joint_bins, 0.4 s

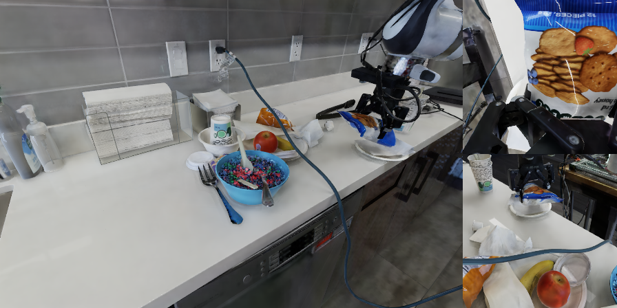R joints 6 18 -11 -137 32 155 73, 504 -35 74, 6 17 -98, 96 -28 1, 81. Camera 194 667 367, 73 -46 -50, -54 -84 0

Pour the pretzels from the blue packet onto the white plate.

108 127 138 130 159 116 91 178
